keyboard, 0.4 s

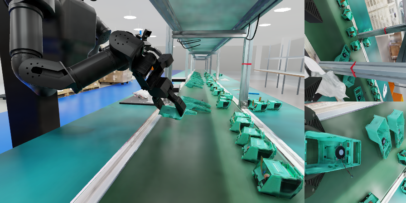R 88 198 806, 41 77 49, 76 0 -65, 80. L 36 -40 1416, 62 58 -53, -68 6 -73, 108. Camera 238, 0 18 98, 100 0 0

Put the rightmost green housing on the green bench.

R> a54 r25 s11 q7 x41
